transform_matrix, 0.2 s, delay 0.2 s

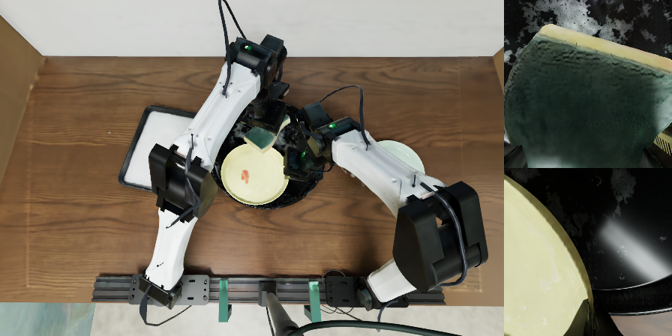R 291 -55 84, -8 35 -93, -12 -93 -34, 3. L 393 7 163, -6 -20 -98, -43 -88 20, 54. Camera 64 37 789, 33 1 -94, 1 -100 -1
right matrix: 0.990 -0.115 -0.079 0.291 -0.080 -0.932 0.354 -0.055 -0.114 -0.344 -0.932 0.084; gripper: 0.003
left matrix: 0.901 -0.430 -0.056 0.393 -0.432 -0.880 -0.198 0.007 0.036 0.202 -0.979 0.163; gripper: 0.054

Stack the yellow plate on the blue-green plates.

right matrix: 0.980 -0.199 0.030 0.370 -0.201 -0.969 0.147 -0.092 0.000 -0.150 -0.989 0.131; gripper: 0.000
left matrix: 0.902 -0.429 -0.055 0.393 -0.431 -0.880 -0.198 0.007 0.037 0.202 -0.979 0.164; gripper: 0.013
